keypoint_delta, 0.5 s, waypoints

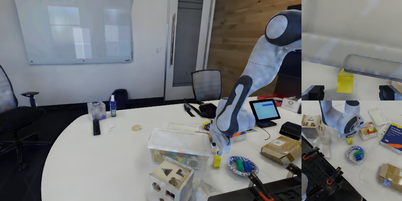R 367 553 768, -6 100 -2, 2 2 100, 69. Camera 660, 1 35 94, 100 -2 0

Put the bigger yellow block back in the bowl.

R511506482494501501506498509
